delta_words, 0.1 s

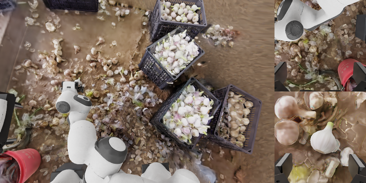R -321 988 277, -13 81 57, 99 12 4, 71. L -294 437 7, -2 100 -3, 3 -3 -100, 85. Camera 1067, 13 96 25, 99 -14 0

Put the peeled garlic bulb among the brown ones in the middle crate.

R up 4 away 2 tipaway 0 open 1 L right 0
